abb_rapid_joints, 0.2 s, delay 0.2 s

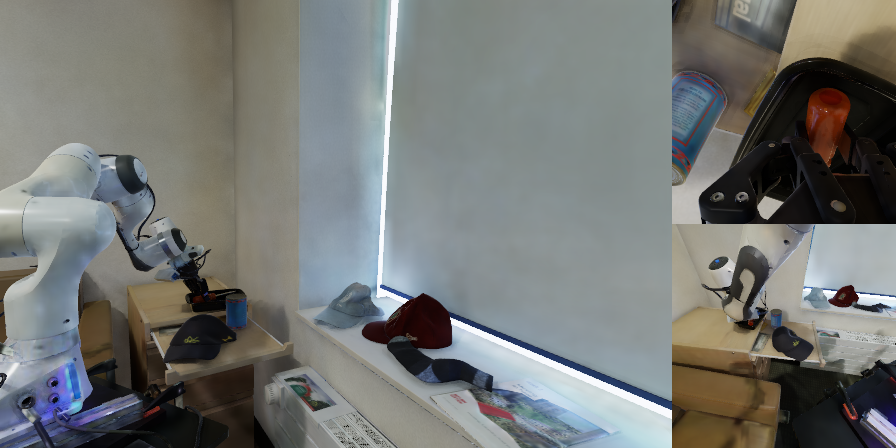R joints 42 62 -19 -76 -15 148 59, 719 312 41, 37 -23 -90, 27 95 -13, 29. Camera -405 -812 516, 89 44 -11, 45 -89 2
MoveAbsJ [41.9,62.5,-18.6,-76.2,-14.5,147.7,58.9], vmax, fine, tool0;
g_MoveTo 29.0;

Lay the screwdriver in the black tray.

MoveAbsJ [41.4,66.0,-18.6,-72.7,-13.9,148.5,60.7], vmax, fine, tool0;
g_MoveTo 0.0;
